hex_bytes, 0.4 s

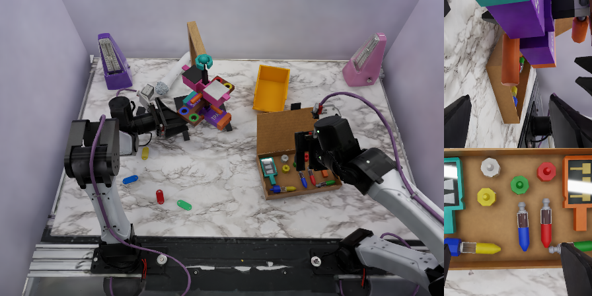R 253 766 421, -11 71 70, 99 0 16, 73. L -105 826 565, 90 11 42, 19 -97 -15, 52. Camera 936, 1 87 50, 100 -1 0

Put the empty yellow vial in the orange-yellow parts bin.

73179188AAB872155CA0880080080080080080061A
